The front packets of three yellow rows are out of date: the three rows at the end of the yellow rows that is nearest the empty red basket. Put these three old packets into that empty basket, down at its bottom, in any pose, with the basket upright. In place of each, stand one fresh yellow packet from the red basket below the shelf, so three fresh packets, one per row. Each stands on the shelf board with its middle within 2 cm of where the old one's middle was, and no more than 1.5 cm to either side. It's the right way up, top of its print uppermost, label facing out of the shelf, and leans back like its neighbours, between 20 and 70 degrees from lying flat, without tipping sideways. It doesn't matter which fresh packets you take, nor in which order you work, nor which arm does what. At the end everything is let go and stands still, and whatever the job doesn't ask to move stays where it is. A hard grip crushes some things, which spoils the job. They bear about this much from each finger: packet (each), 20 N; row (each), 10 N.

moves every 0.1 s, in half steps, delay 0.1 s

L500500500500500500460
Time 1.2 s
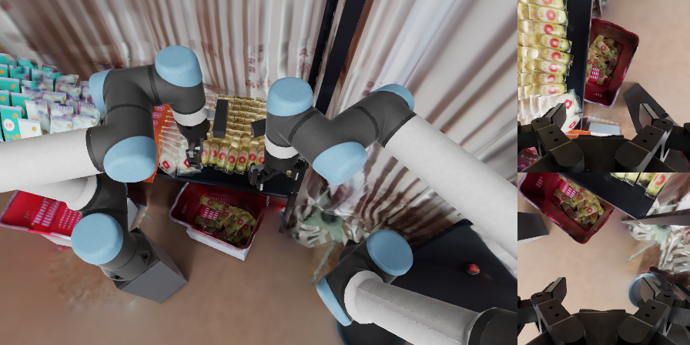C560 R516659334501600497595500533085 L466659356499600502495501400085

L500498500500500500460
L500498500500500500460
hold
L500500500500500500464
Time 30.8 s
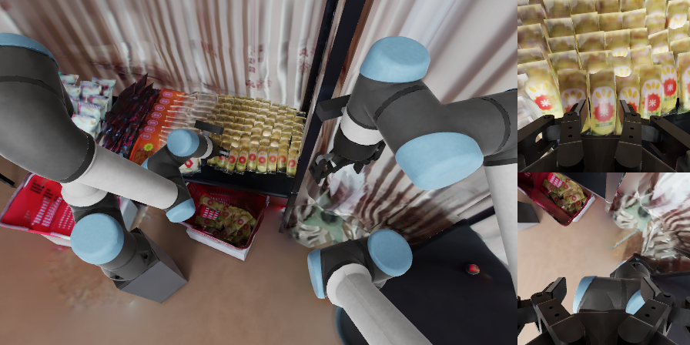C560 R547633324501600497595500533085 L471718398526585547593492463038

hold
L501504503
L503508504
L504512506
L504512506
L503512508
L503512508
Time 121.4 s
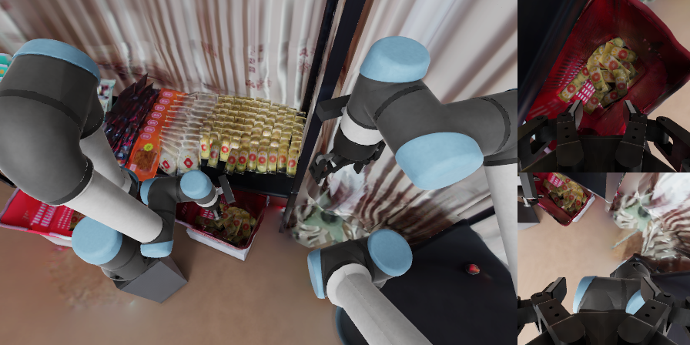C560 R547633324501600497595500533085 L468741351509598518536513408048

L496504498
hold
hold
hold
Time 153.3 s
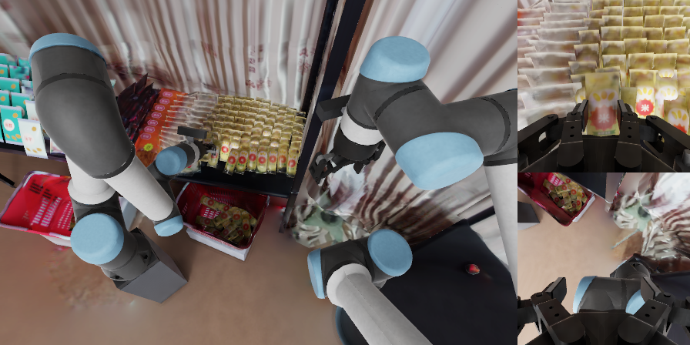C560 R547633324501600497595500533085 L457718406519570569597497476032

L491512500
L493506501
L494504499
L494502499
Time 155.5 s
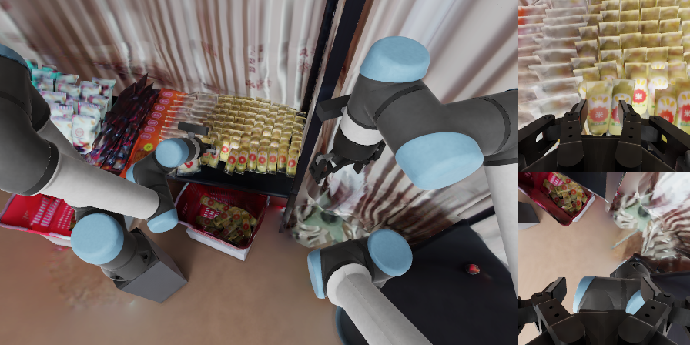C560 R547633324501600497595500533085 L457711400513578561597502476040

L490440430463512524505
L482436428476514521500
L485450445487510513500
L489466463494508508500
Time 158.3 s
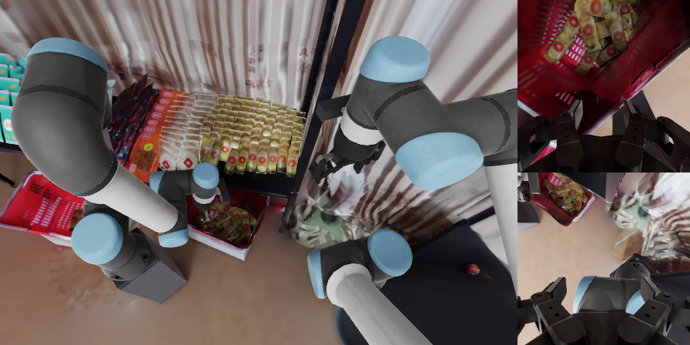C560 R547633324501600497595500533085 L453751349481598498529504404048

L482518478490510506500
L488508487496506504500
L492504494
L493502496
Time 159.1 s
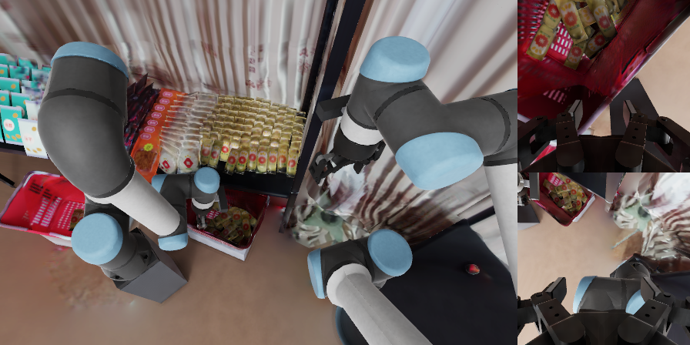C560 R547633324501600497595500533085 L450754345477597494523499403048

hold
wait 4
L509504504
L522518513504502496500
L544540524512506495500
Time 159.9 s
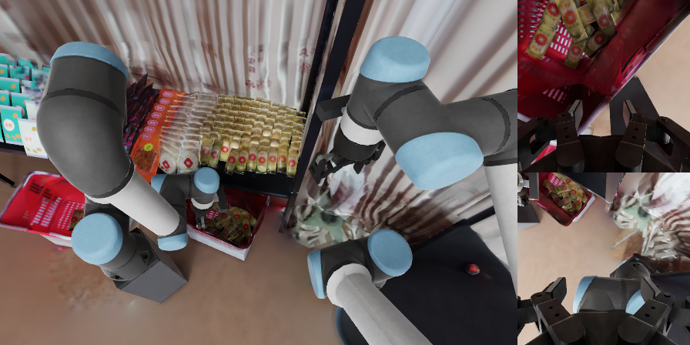C560 R547633324501600497595500533085 L450754345476597494523499403048

L564566537518510491500
L583592548525514490500
L593616556530516488500
L596634559534518486500
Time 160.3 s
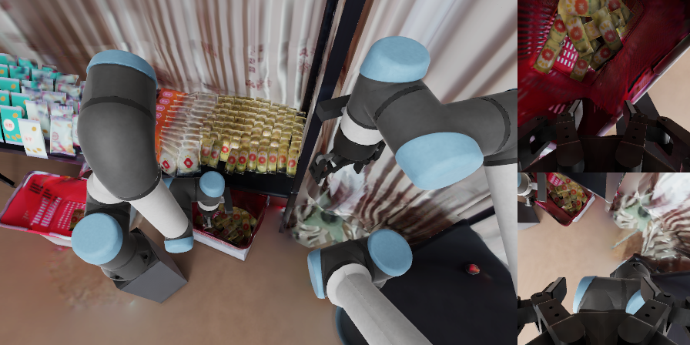C560 R547633324501600497595500533085 L457761348479598501519505402048

L589644558534518486500
L576646554534516486500
L560636546531514487500
L544618538527512487500
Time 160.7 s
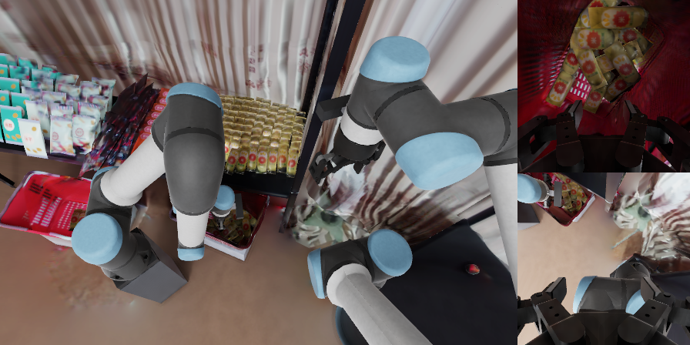C560 R547633324501600497595500533085 L468777355486598516513517402048

L527590527521510490500
L515562519514506494500
L505538512508504497500
L502522505
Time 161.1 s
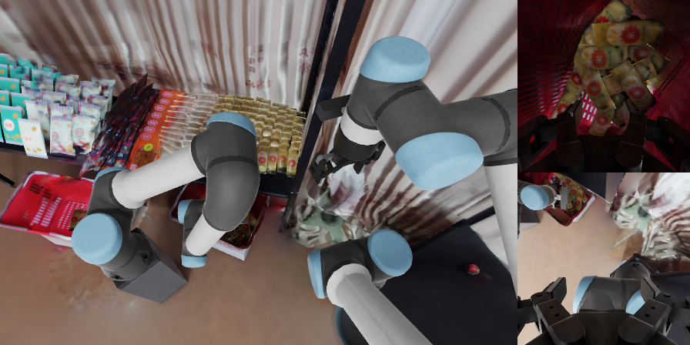C560 R547633324501600497595500533085 L472788359491596525510526404048

L501512503
L499506502
L499504502
hold
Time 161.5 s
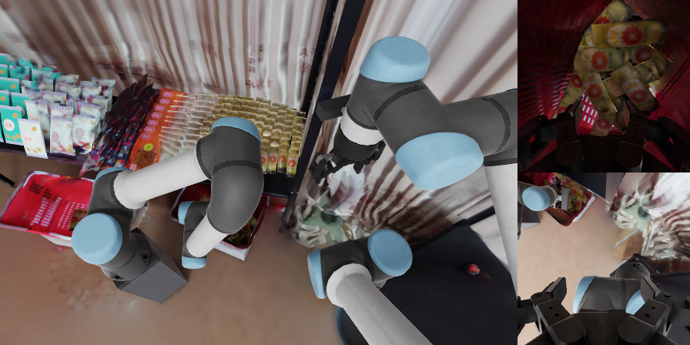C560 R547633324501600497595500533085 L472790359492596526510527404048

hold
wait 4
L500506496497492496500
L502520487489474486500
L503538472478448473500
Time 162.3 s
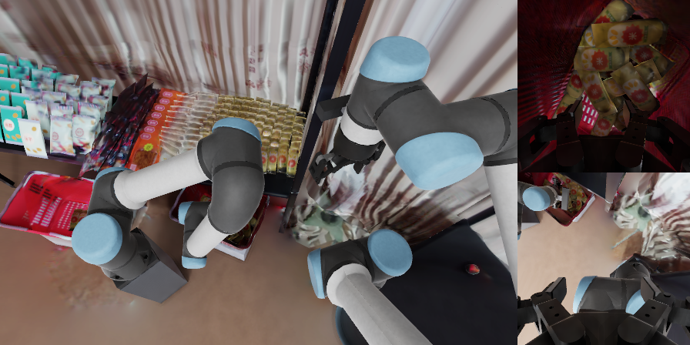C560 R547633324501600497595500533085 L472790359491596526509527404048

L504552462466424461500
L505558453457410456500
L506552452454408457500
L505540460462424465500
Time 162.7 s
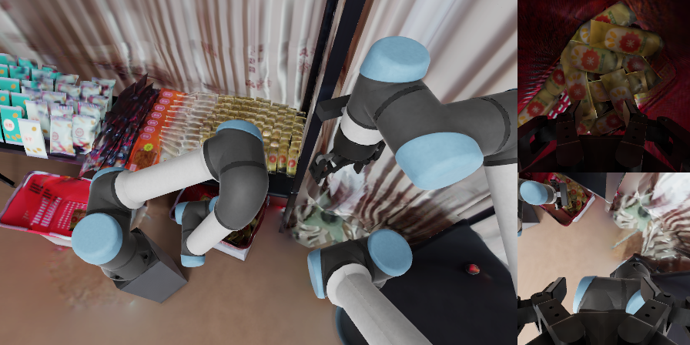C560 R547633324501600497595500533085 L473796355500599513538512408048

L504526470471446477500
L502514483482468487500
L500508491490482493500
L500504496496492496500
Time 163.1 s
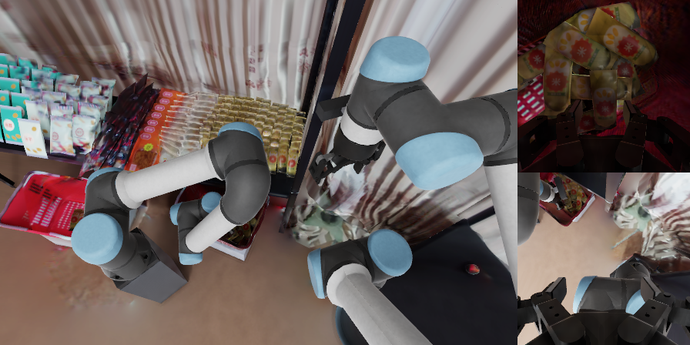C560 R547633324501600497595500533085 L473800351510600502560495421048

hold
hold
hold
hold
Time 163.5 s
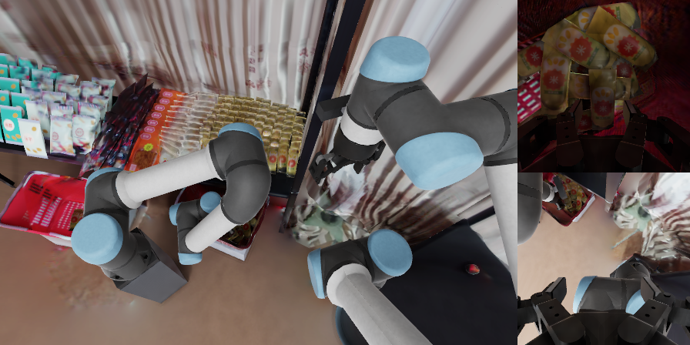C560 R547633324501600497595500533085 L473800351511599501562493422048

hold
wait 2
L500502500500500500493
L500504500500500500493
L500506500500500500493
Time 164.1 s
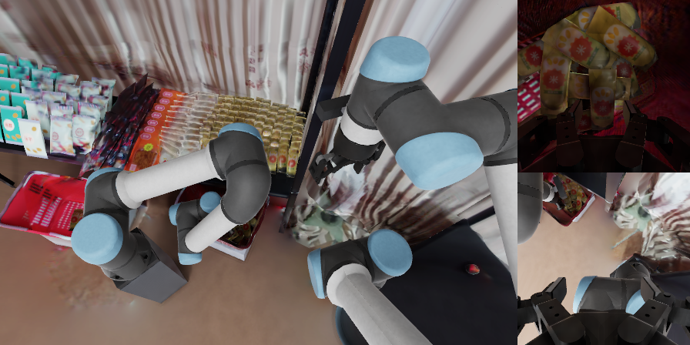C560 R547633324501600497595500533085 L473800351511599500563493422048

L500508500
L502510501501498503500
L502510501
L504514500
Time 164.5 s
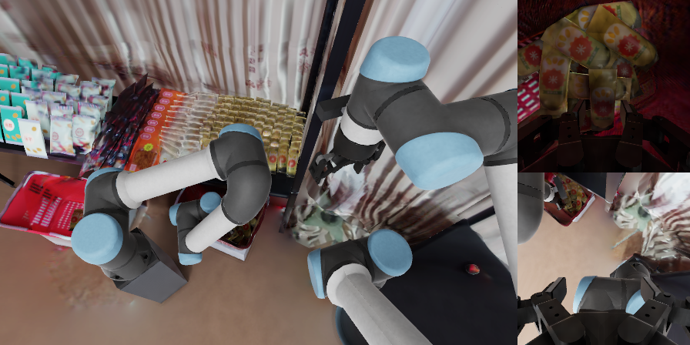C560 R547633324501600497595500533085 L473801351511599500563493422041

L503516499
L503516499
L503516499
L503514499
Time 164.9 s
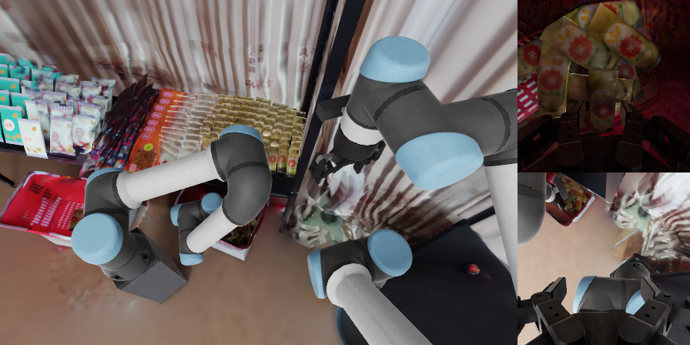C560 R547633324501600497595500533085 L473803351510599501564494423041

L503514499
L503512499
L503512499
L503510499
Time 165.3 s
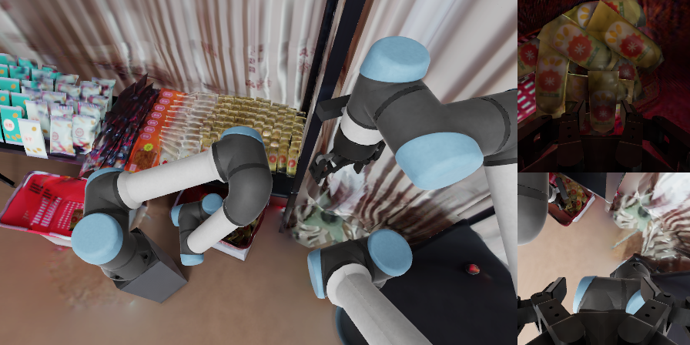C560 R547633324501600497595500533085 L474804351510599501564494423041

L503510499
L503510499
L503508499
L503508499
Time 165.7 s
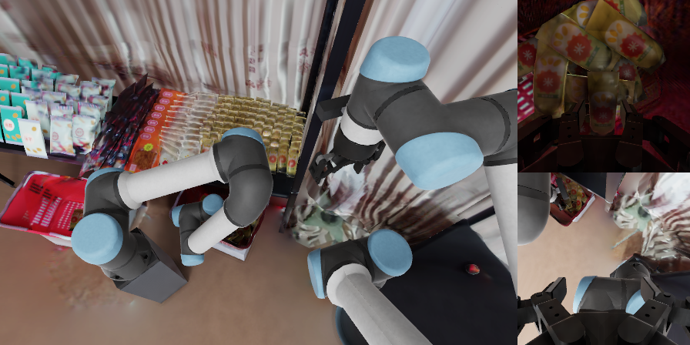C560 R547633324501600497595500533085 L474805351510599501564494423041

L503508499
L503508499
L503508499
L503508499
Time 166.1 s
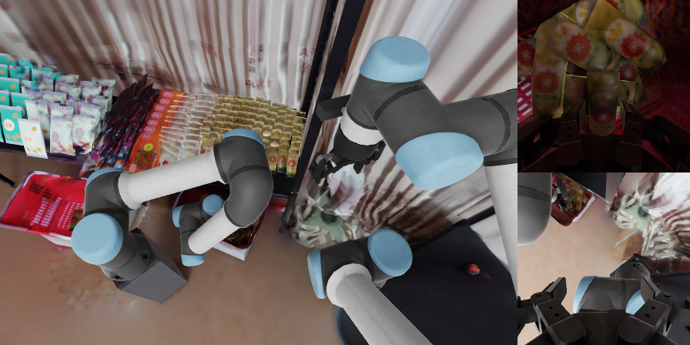C560 R547633324501600497595500533085 L474806351510599501564494423041

L503508499
L502506501
L502504501
hold
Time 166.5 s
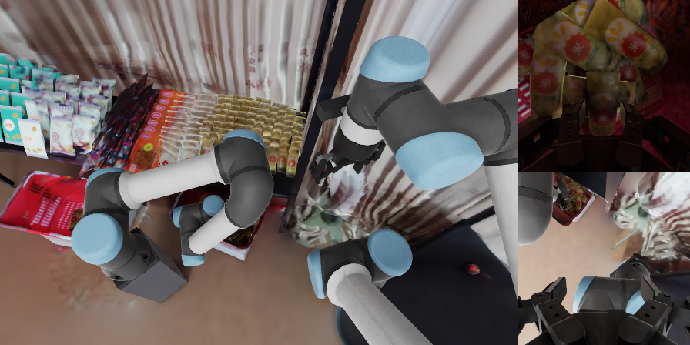C560 R547633324501600497595500533085 L474807351510599501564494423041

hold
L500500500501500498491
L500500500501500498491
L500500500500500500491
hold
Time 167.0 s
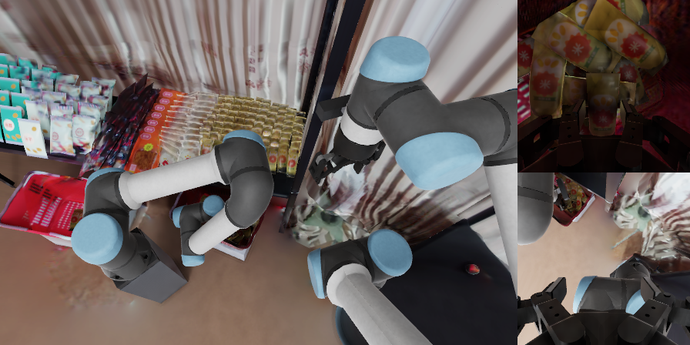C560 R547633324501600497595500533085 L474808351511599501564494423039

hold
hold
hold
hold
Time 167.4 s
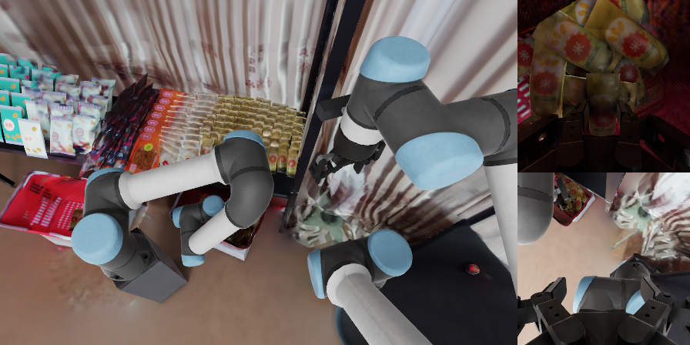C560 R547633324501600497595500533085 L474808351510599501564494423033

hold
hold
hold
hold
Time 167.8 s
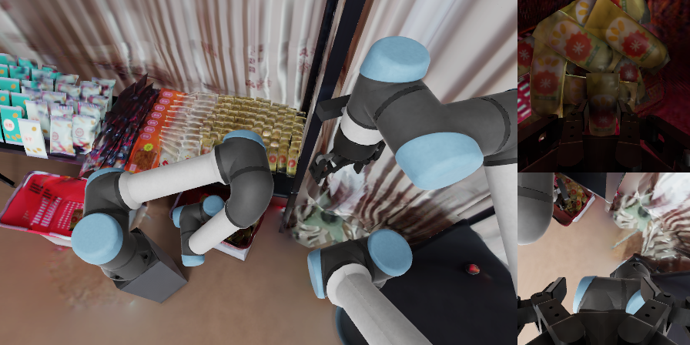C560 R547633324501600497595500533085 L474808351510600501564494423033

hold
hold
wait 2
L500500500501500498514
L500500500501500498514
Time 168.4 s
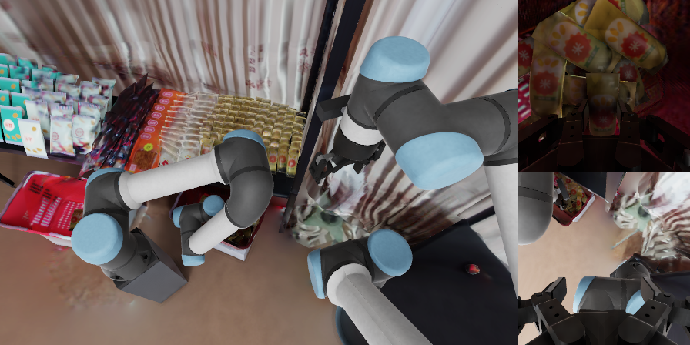C560 R547633324501600497595500533085 L474808351510599501564494423033

L500500500500500500514
L498502499500500500514
L496502498501500503507
L496502500
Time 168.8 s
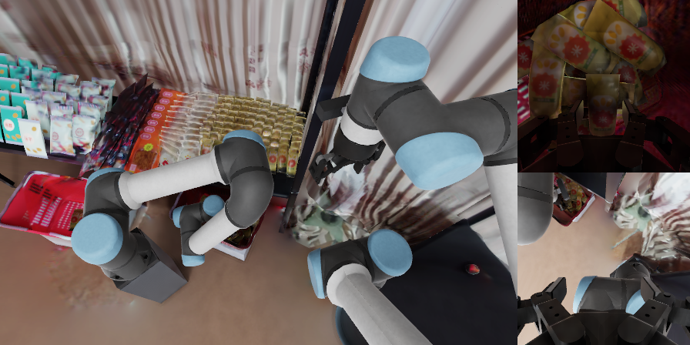C560 R547633324501600497595500533085 L474807351511599501563494423046

L496502500
L496502500
L497500501500500500495
L498500499500500500495
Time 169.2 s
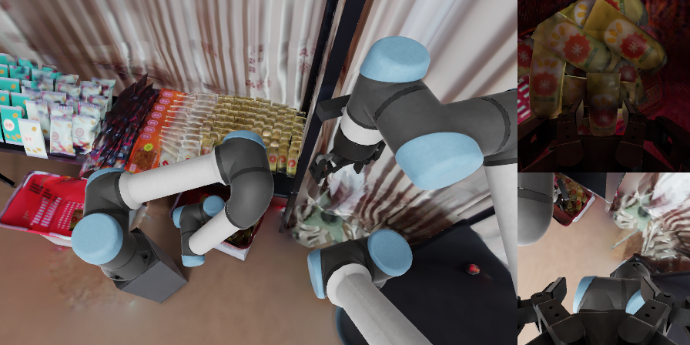C560 R547633324501600497595500533085 L474808351510599501563494423047

L500500500500500500495
hold
hold
hold
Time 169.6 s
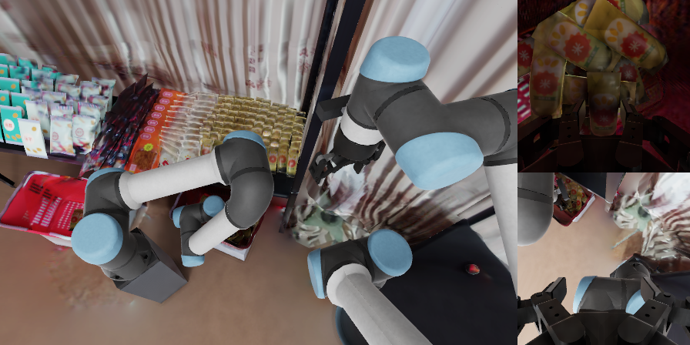C560 R547633324501600497595500533085 L474808351510599501564495423042

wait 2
L500500500500500500495
L500500500500500500495
L500500500500500500495
hold
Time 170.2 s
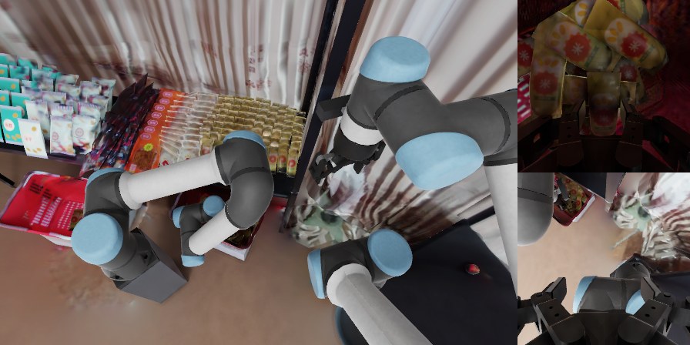C560 R547633324501600497595500533085 L474808351510599501564495423042

hold
hold
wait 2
L500500500500500500495
L500500500500500500495
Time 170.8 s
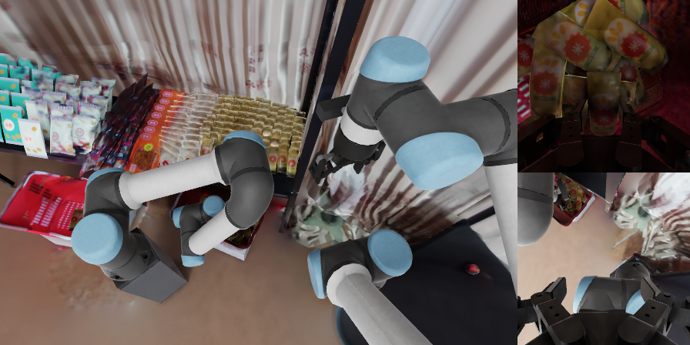C560 R547633324501600497595500533085 L474808351510599501564495423037

L500500500500500500495
hold
hold
hold
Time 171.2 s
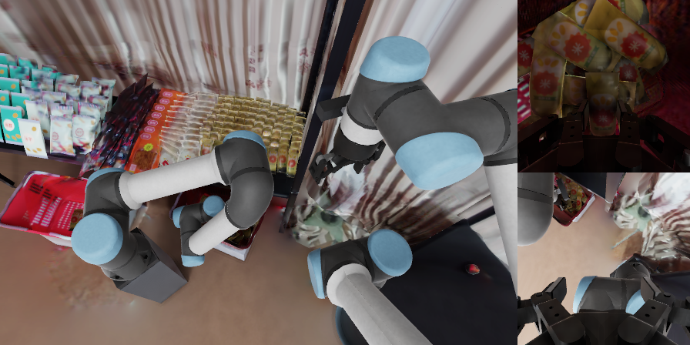C560 R547633324501600497595500533085 L474808351510599501564495423032

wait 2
L498460499
L496420500
L508400497513500500500
L520394496527502500500
L536380500533500496500
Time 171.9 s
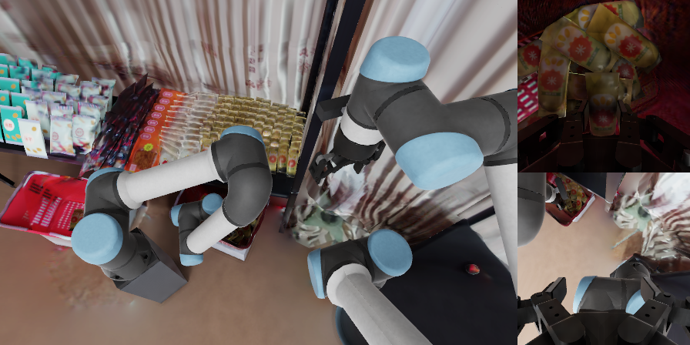C560 R547633324501600497595500533085 L474803351510600502564495423032

L548368502537498494500
L540350509525496490500
L530334515514494489500
L505326521504492488500
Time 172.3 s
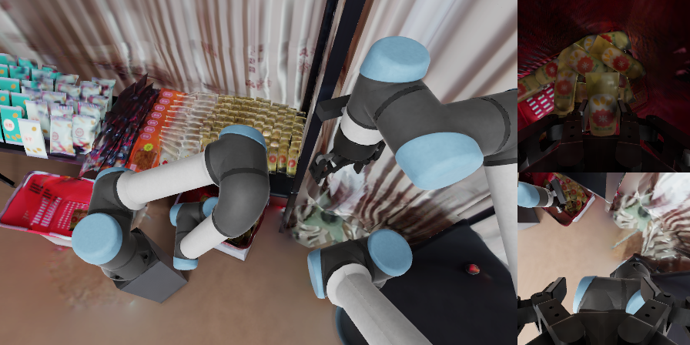C560 R547633324501600497595500533085 L478786351511598516564505423032

L486322524494492490500
L462324528487490489500
L462366523488492492500
L448370523487490491500
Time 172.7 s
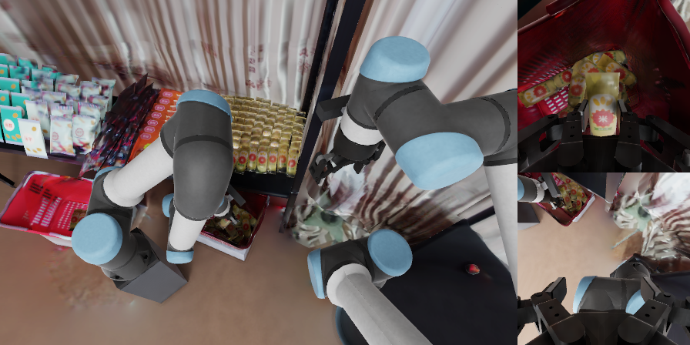C560 R547633324501600497595500533085 L478765354515598516567502425032

L435372523485488490500
L422364526483486489500
L412356537484482487500
L409352544487476487500
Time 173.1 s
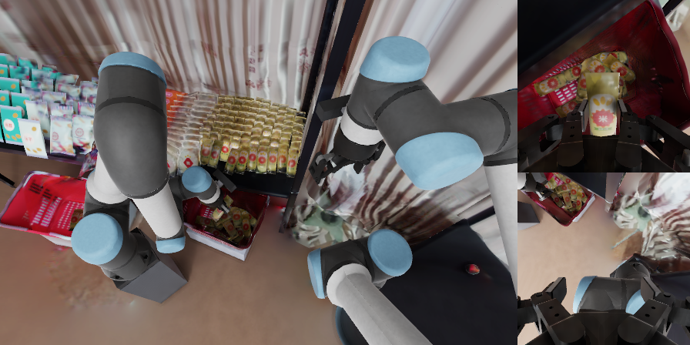C560 R547633324501600497595500533085 L471749357518598510570495429032

L428354567496470491500
L447356588503464495500
L480362606511460501500
L506368622516458504500
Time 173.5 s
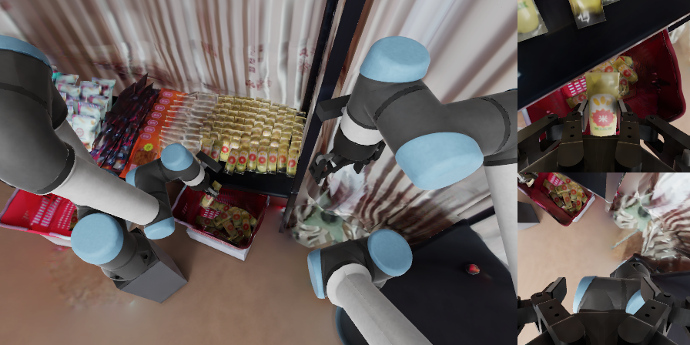C560 R547633324501600497595500533085 L462732364520597510577490437032

L529370629521458506500
L528402601519468507500
L537402604521468508500
L537414590519474507500
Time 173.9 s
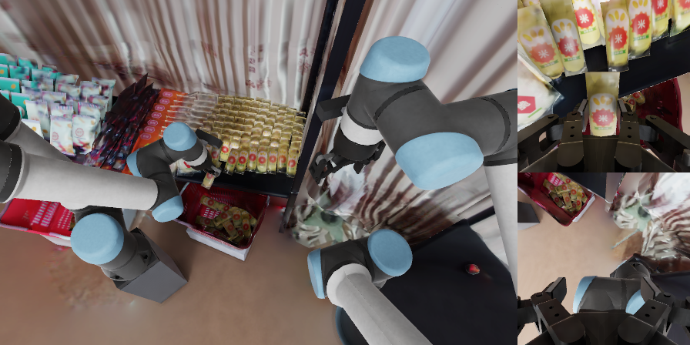C560 R547633324501600497595500533085 L464718378515597520587496450032

L537418586519476507500
L529436564513482504500
L519456543510488503500
L510474525506492501500
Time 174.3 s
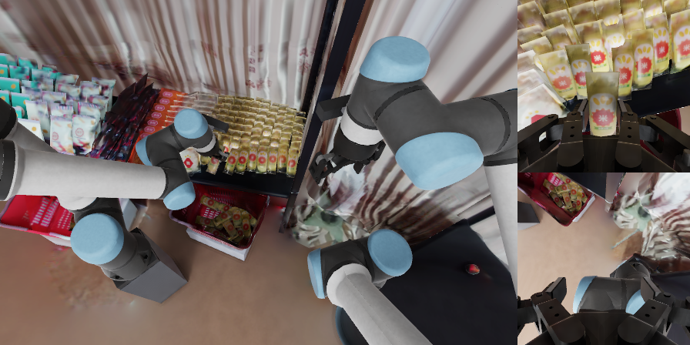C560 R547633324501600497595500533085 L468709388510596528591503459032

L504486513
L503492508
L502494505
L501496503
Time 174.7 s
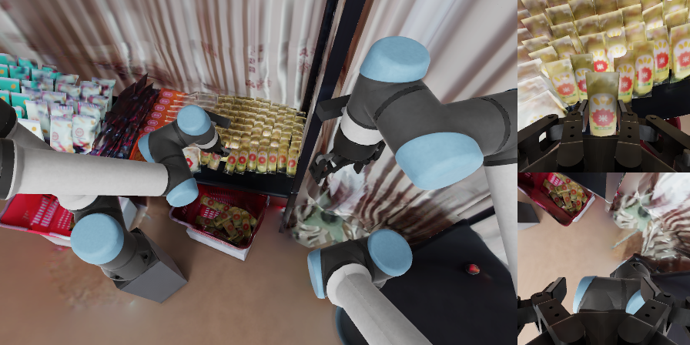C560 R547633324501600497595500533085 L469707390509595530592504461032

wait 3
L506516514498498499500
L516556544496490498500
L524600572495482497500
L523616579493480496500
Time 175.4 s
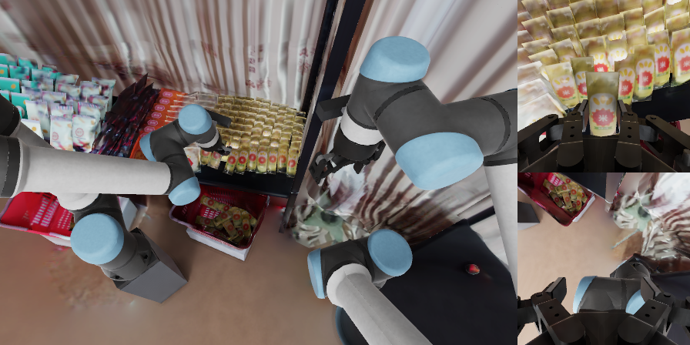C560 R547633324501600497595500533085 L470709392509595530593503463032

L516598562495484497500
L509568540496490498500
L504540522
L502522510
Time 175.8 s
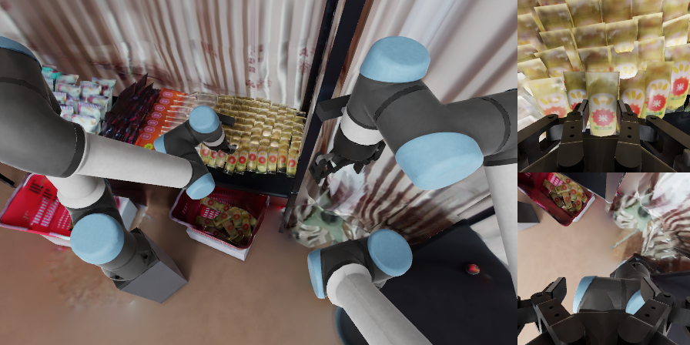C560 R547633324501600497595500533085 L472719400508595529595502469032

L501512503
L502508501
L501506498
hold
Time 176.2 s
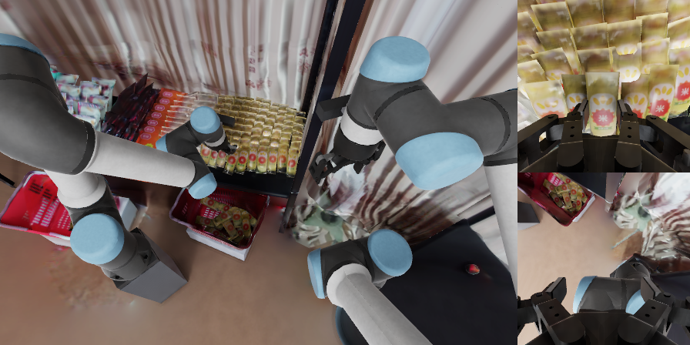C560 R547633324501600497595500533085 L472722401508596529595501470032

hold
hold
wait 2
L498498499500500500505
L498498499500500500505
